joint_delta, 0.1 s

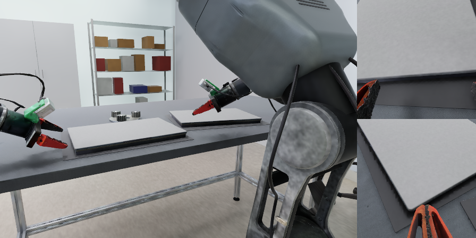R joints -33 142 -30 -113 -62 40, 158 3 88, 46 74 -49, 85 -53 0, 0. L joints 15 96 -90 97 -53 -18, 220 431 45, 19 -85 -50, -96 -4 -29, 76. Camera -509 451 254, 85 -48 -23, -49 -87 0

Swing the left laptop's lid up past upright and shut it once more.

L514523480488502515501
